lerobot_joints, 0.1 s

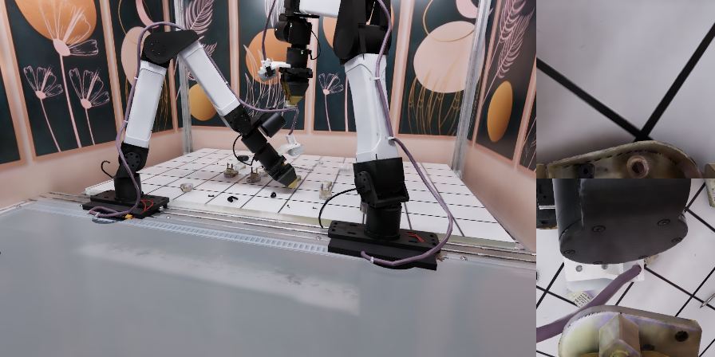R joints 45 108 123 -93 0 -83, 270 -47 263, 15 14 -98, 78 59 20, 13. L joints -51 108 52 6 2 1, 274 -42 23, 37 -52 -77, -81 -59 1, 54. Camera -599 -283 295, 91 32 -28, 33 -94 0
{"right_j1.pos": 45.0, "right_j2.pos": 107.6, "right_j3.pos": 122.8, "right_j4.pos": -92.9, "right_j5.pos": 0.1, "right_j6.pos": -83.3, "right_grip.pos": 14, "left_j1.pos": -50.7, "left_j2.pos": 108.1, "left_j3.pos": 52.1, "left_j4.pos": 5.7, "left_j5.pos": 2.3, "left_j6.pos": 1.2, "left_grip.pos": 58}

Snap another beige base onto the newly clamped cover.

{"right_j1.pos": 45.0, "right_j2.pos": 107.5, "right_j3.pos": 122.8, "right_j4.pos": -92.9, "right_j5.pos": 0.2, "right_j6.pos": -83.3, "right_grip.pos": 0, "left_j1.pos": -51.1, "left_j2.pos": 110.1, "left_j3.pos": 52.4, "left_j4.pos": 6.4, "left_j5.pos": 1.5, "left_j6.pos": 1.4, "left_grip.pos": 14}
